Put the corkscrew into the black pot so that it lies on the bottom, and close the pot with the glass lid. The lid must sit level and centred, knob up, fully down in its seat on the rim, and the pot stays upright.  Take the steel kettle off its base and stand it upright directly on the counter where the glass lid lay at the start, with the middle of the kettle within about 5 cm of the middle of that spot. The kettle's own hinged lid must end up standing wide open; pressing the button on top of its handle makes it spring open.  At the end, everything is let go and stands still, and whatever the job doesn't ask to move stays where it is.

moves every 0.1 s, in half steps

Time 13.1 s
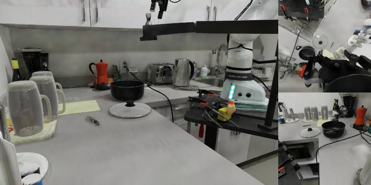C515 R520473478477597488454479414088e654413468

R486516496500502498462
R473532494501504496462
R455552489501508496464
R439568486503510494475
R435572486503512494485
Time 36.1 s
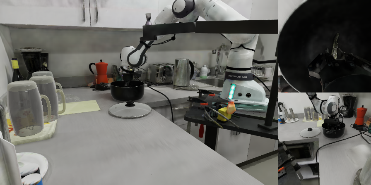C515 R480594565500600500488500401042e567458530

R502496498
R502498498
R503500496
R503500496
hold
hold
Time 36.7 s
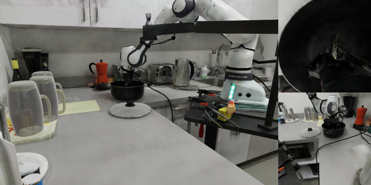C515 R481594565501600500488500401042e568457530

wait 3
R498480500
R498458500
R500420500
R502388498
R505364497
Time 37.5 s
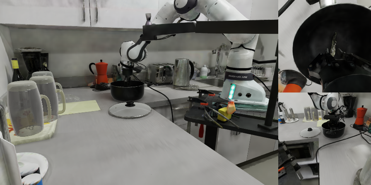C515 R480584566500600500488500401042e570452528

R507350495
R512352476498498500524
R515360458498498500524
R519402432498498500522
R522438414500500500512
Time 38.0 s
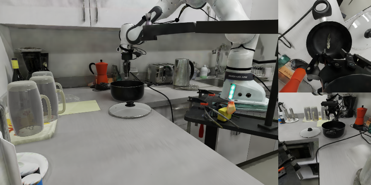C515 R480558560500600500489500401065e577437522

R523468406
R522492402
R514502401
R509506404502506502500
R507506404502506502500
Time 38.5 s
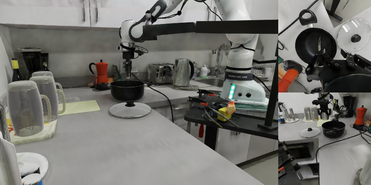C515 R484557542502600499492499400067e580429514

R505504406501506504500
R504502408501506504500
R503502405501506504500
R503502405501508504500
R501502405501508504500
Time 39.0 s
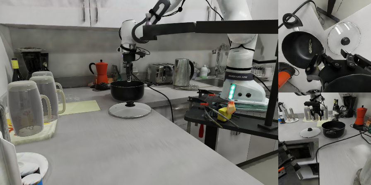C515 R487559524502600499492499400067e581426508

R501502405503508505500
R500502409503506507500
R499500419503506507500
R496498439503506505500
R494498450501506504500
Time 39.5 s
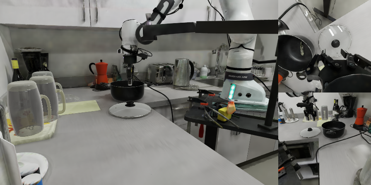C515 R489560508503600499492499400067e581423503

R490496460501506504500
R489498466501506506500
R487498470503506507500
R486498472503506507500
R486496475503506505500
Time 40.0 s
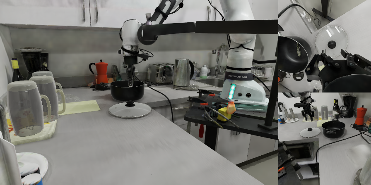C515 R490561502502600499492499400067e582423501

R484494483503506505500
R484494485503506505500
R484496485503506507500
R484496483503506507500
R484496485503506505500
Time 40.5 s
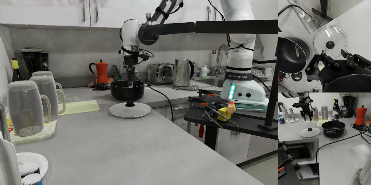C515 R491561499502600499491499400067e582422500

R483496489503504505500
R483494495503504505500
R482494497503504505500
R482494499503506505500
R482494499503506505500
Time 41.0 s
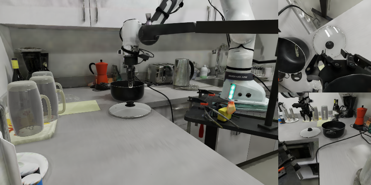C515 R490561498502600499491499400067e582422499

R484496499501504504500
R486496500
R490498500
R492500501
R494500501
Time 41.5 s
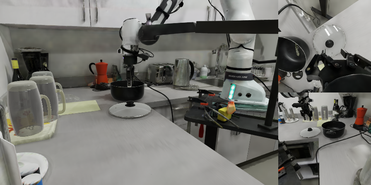C515 R489560498500600500489500401067e582422499

R496502501
hold
hold
R500504500
R500504500
R500504500
R500504500
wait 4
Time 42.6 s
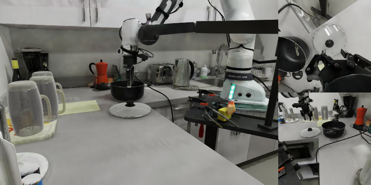C515 R489560498500600500489500401067e581423499

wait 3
R502522502
R502544502
R502572502
R498586500
R496586497
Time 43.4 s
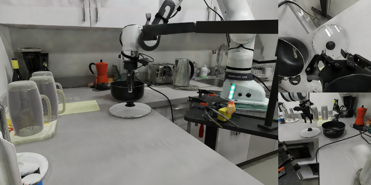C515 R490569499501600500490500400067e577426501

R492576497
R490560498
R488546498
R490536498
R490528498
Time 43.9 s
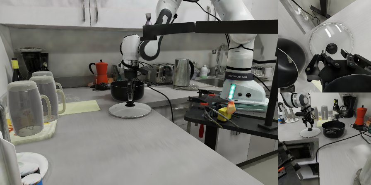C515 R490580499502600499490499400067e571432503

R492524497
R492516497
R494516497
R494516499
R494518499
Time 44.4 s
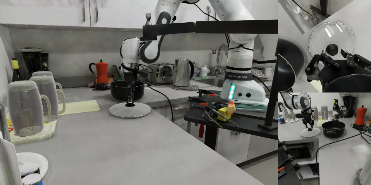C515 R490583499502600499490499400067e569434503

R494514499
R494510497
R494504497
R494502497501502504460
R494500499501502504460
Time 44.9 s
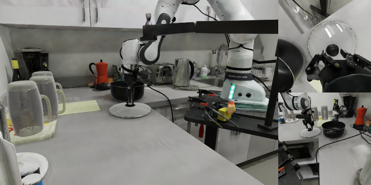C515 R489584499501600499490499400059e568435503

R494500499501502504460
R498500498502502502460
R500502498502502500460
R502502500502502500460
R502500500500502500460
